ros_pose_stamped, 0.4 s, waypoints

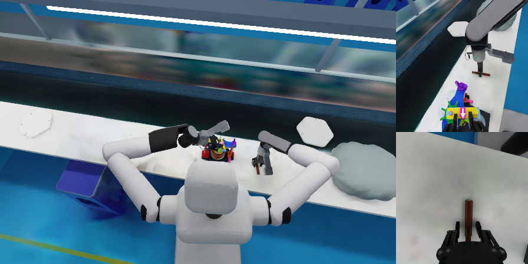R 339 -301 22, -18 0 -98, -6 100 1, 33. L 372 -48 267, 24 -60 -77, -95 -31 -5, 23. Camera -113 34 1297, 47 3 -88, 2 -100 -2
right_pose: {position: {x: 0.3388, y: -0.3008, z: 0.0216}, orientation: {x: 0.029, y: -0.996, z: 0.000, w: 0.088}}
right_gripper: {position: 0.0334}
left_pose: {position: {x: 0.3722, y: -0.0478, z: 0.2666}, orientation: {x: 0.756, y: -0.558, z: 0.291, w: 0.179}}
left_gripper: {position: 0.0227}

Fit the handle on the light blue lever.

right_pose: {position: {x: 0.3389, y: -0.2998, z: 0.0167}, orientation: {x: 0.029, y: -0.996, z: 0.000, w: 0.085}}
right_gripper: {position: 0.0000}
left_pose: {position: {x: 0.3721, y: -0.0479, z: 0.2664}, orientation: {x: 0.756, y: -0.558, z: 0.291, w: 0.179}}
left_gripper: {position: 0.0232}
